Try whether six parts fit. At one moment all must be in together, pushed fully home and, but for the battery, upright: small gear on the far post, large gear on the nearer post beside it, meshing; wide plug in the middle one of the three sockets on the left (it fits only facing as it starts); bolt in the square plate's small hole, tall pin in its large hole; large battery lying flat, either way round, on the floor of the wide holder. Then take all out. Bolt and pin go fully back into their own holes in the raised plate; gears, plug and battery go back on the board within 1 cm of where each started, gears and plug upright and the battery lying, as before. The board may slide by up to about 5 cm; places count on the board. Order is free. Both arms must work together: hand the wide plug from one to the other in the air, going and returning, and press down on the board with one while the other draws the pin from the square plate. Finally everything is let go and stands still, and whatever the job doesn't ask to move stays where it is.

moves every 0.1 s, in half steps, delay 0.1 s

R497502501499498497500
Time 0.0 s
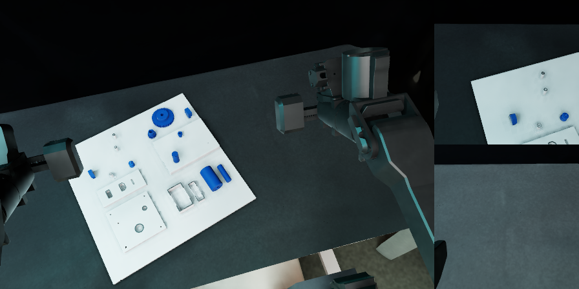C561 R542636351484564575598501520087 L417632320482562577597498525086

R491508501497492495500
R480518502494484487500
R470530502490474480500
R459538503487466475500
R451546502486458472500
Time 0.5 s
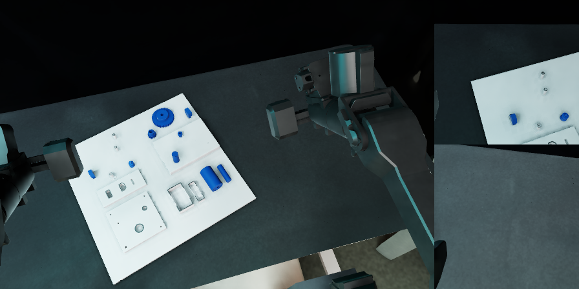C561 R537640352481570569594493533087 L417632320482562577597498525086

R446552499485450470500
R441558495486444468500
R438562490484440465500
R436566485484434467500
R433566480483432469500
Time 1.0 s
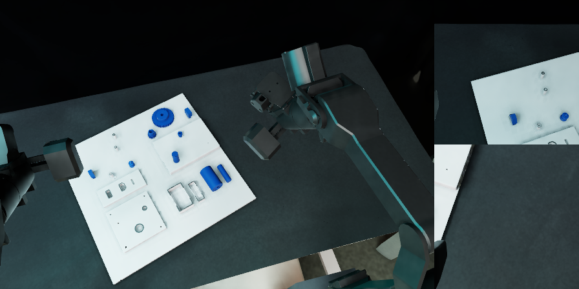C561 R523655351475585547565479573087 L417632320482562577597498525086

R435566474484430471500
R436564470486428474500
R442564466484430478500
R445560462486430480500
R451556463485436482500
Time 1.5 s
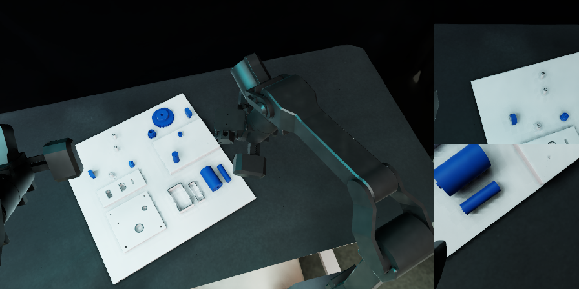C561 R507671343474595517505484599087 L417632320482562577597498525086

R456552462486440487500
R462546462487446489500
R468538468490454492500
R477530473491462495500
R484522480493472496500
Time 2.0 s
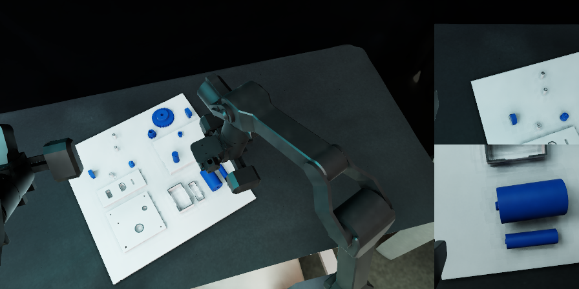C561 R498683334481598495458497591087 L417632320482562577597498525086

R491512489496484499500
R495502496
hold
hold
hold
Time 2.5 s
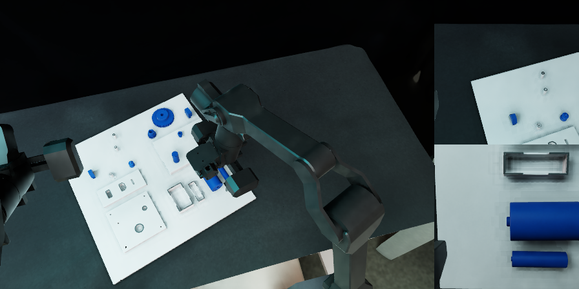C561 R496685332482598490450500586087 L417632320482562577597498525086

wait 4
R496510505500500500490
R490520509500498500490
R488524511
R489522509
R489522509
R488522511500498500500
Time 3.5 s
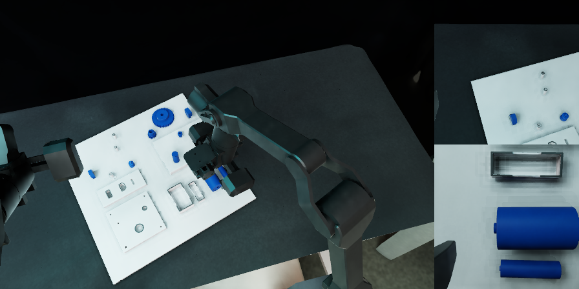C561 R494690334483598490449500586076 L417632320482562577597498525086

R494516506
R494514506
R492516506499498497500
R492514504
R497512501
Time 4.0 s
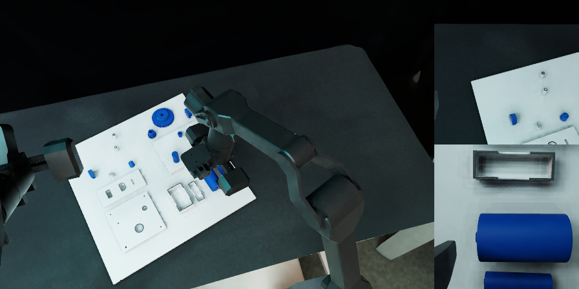C561 R492694336483598489448501585076 L417632320482562577597498525086

R500512500
R500514500
R501512498
R500510500
R500508500
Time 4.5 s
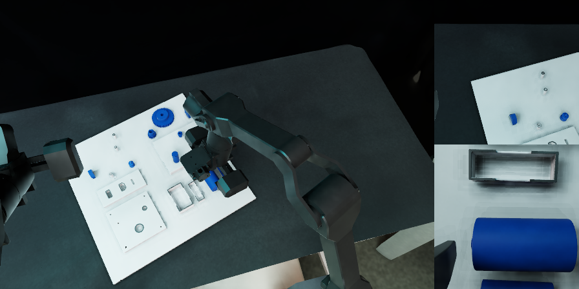C561 R491697335484598489448501585076 L417632320482562577597498525086

R500504500
hold
R500500500500500500467
R500500500500500500467
R500500500500500500481
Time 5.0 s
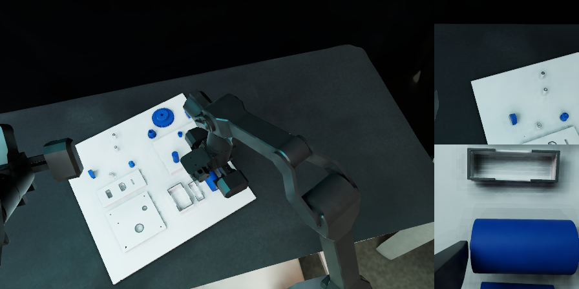C561 R491698336484598489448501585058 L417632320482562577597498525086

R500502500500500500490
R500500500500500500490
R503500499500500500490
R501494498
R501486498
R501482498
R500480500
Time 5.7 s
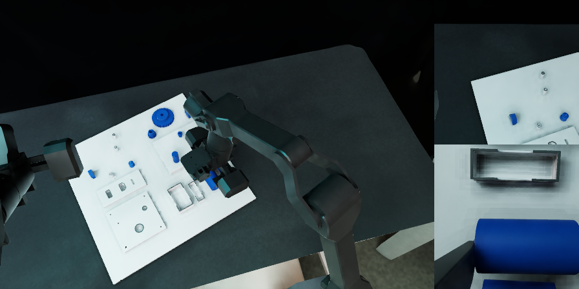C561 R492696335484598489448501585053 L417632320482562577597498525086

R500476500
R500472500
R500482500
R500492500
hold
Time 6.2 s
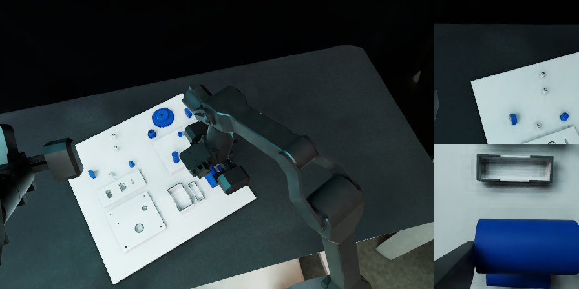C561 R492692335484598489448501585053 L417632320482562577597498525086

hold
R472496484
R424490451499502502490
R409488438
R450494462
R488498492
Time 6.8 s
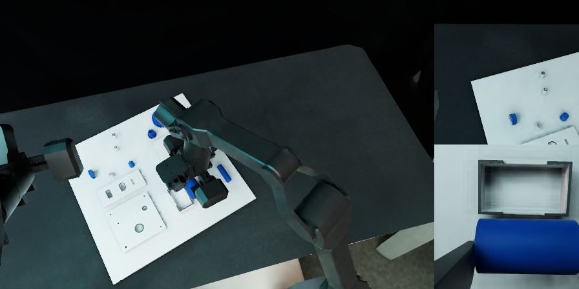C561 R479690327483598489448501586053 L417632320482562577597498525086

hold
hold
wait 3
R493502496
R486502491
R488502492
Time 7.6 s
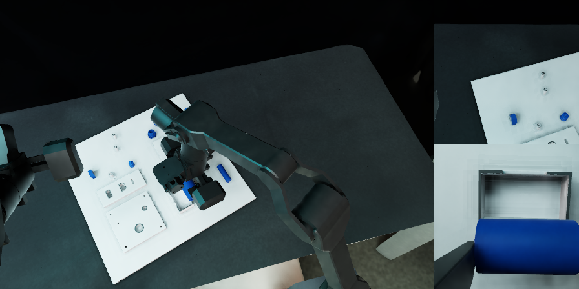C561 R478691326483598489448501585053 L417632320482562577597498525086

R489502494499502502490
R485502493
R487504494
R487502494
R489502494497500501490
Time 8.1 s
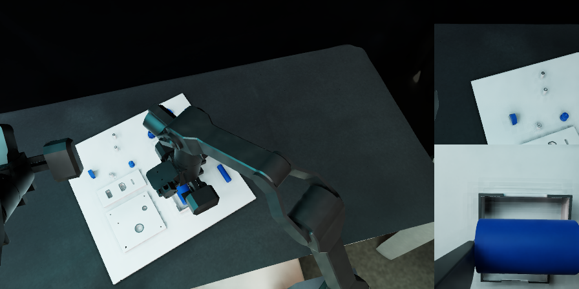C561 R475691324483598489449500586053 L417632320482562577597498525086

R489502494
R491500495
R495502496
R496504499
R496508499
